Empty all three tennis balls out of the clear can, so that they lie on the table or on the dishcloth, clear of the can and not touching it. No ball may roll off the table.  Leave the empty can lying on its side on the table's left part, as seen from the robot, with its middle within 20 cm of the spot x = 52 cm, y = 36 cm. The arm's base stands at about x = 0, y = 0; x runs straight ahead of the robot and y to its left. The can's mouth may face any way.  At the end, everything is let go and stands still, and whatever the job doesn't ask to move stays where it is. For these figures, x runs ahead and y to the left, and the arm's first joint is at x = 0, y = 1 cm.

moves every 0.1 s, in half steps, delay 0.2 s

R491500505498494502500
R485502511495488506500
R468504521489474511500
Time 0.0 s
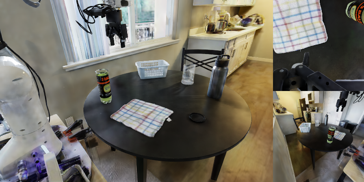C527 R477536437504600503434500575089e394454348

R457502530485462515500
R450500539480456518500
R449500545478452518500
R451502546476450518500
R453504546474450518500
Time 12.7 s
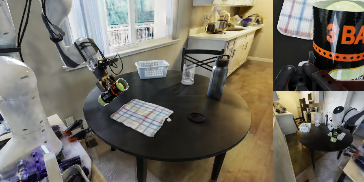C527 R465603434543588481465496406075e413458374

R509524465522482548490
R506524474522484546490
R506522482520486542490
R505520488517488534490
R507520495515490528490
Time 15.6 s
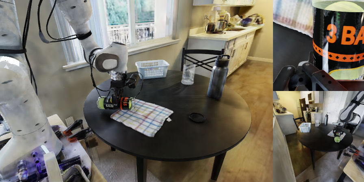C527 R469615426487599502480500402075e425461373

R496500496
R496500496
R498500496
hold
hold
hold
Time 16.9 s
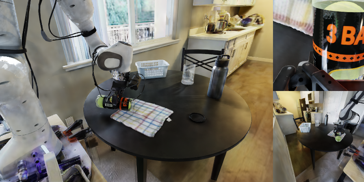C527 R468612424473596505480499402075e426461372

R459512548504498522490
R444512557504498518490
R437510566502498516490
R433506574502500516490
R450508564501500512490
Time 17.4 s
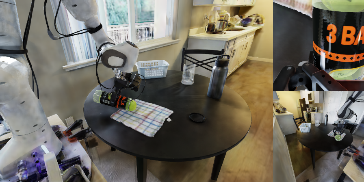C527 R461610430462592508480500402075e427461372

R453508570499502512490
R457508576499504512490
R463510571499504512490
R464512579499504514490
R466512587497504514490
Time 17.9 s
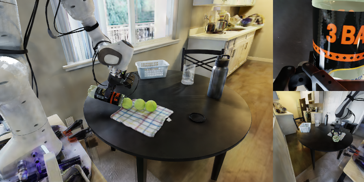C527 R451608441456590510482502402075e427462375

R472514582497504514490
R477512592497504514490
R481512599498506516490
R488514585497506514490
R489518591495506508490
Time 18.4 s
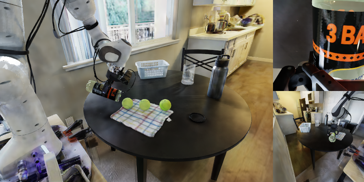C527 R446606454452587510483502402075e429464379

R489522597494506499490
R488524583492504497490
R490530587491502489490
R497538592490502481490
R503540575492504481490
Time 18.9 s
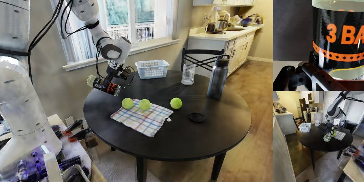C527 R443604468451587511482502402075e431467384

R505548577490504477490
R509554579491504473490
R514562582489504469490
R515564580489504469490
R514562564490504475490
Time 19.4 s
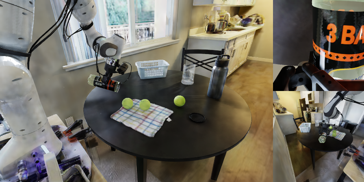C527 R441606481464593508482501402075e430470391

R515564554492506479490
R520562544494506481490
R520560538494506481490
R519558534496504484490
R515552530495504485490
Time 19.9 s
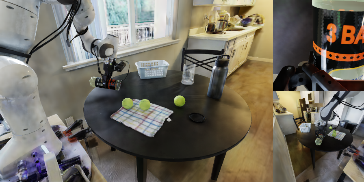C527 R441611489475597505482500402075e428474398

R513550527497504488490
R516550526497504490490
R516550526497504492490
R516552524497504492490
R514548521497502492490
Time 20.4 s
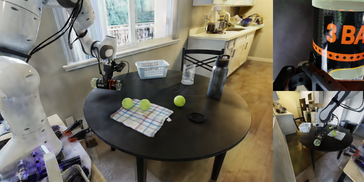C527 R442614492479598504481500402075e427477401

R512544517497502492490
R511540515497502494490
R511538513497504494490
R511536511497504494490
R509538511497504494490
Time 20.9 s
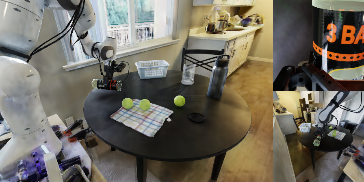C527 R442615493480598504482500402075e428479403

R507534511499502494490
R503526508
R501514506
R502504502
R502506498
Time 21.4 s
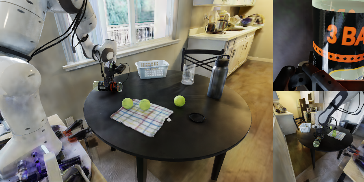C527 R443619495483598503480500402075e428481405

R502506498
R502506498
R502502498500500500514
R502500498500500500514
R502496498500500500514
R500492498500500500507
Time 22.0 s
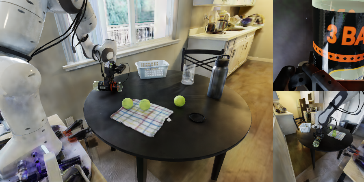C527 R443620495483598503480500402082e428481405

R500468498
R500448500
R498412498
R495380491
R491352485
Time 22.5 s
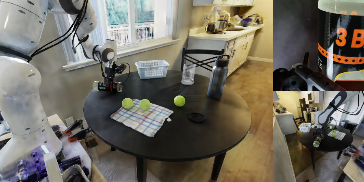C527 R445618496484599504480501402089e427480404

R490340479
R486356477
R487378473
R485420472497500506500
R484452474497500506500
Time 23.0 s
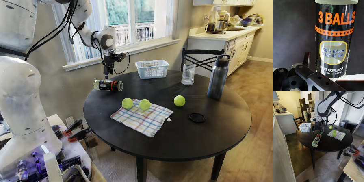C527 R446596498485599504480501402089e424473398

R484474476497500506500
R482482476497500508500
R482482476497500508500
R482482478497500508500
R484482480
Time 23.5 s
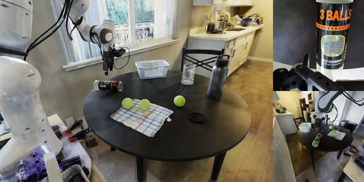C527 R446592497485599504480501402089e422470395

R487482485
R491486489
R495492493
hold
hold
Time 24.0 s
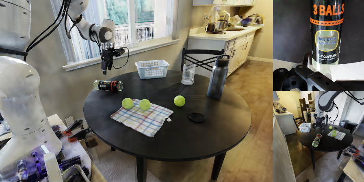C527 R443590495482598503479499402089e422469393

R504504502
R504504504
R504502504
R502502504
R502502504
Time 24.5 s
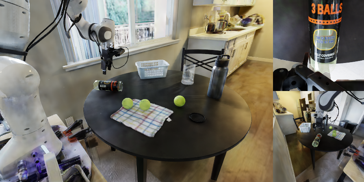C527 R443590494482598503480499402089e422468392

R502502504
R502502504
R502502504
R502502504
R502502504
R502502504
R502502504
R502502504
R502502504
R502502504
R502502504
R502502504
R502502504
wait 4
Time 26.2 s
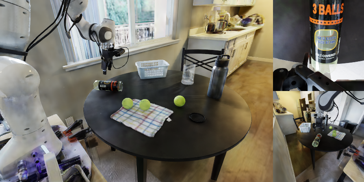C527 R444590495482598503480499402089e422469393

hold
hold
hold
hold
hold
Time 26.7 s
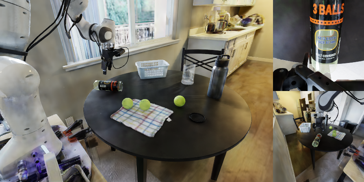C527 R444590495482598503480500402089e422469393

done
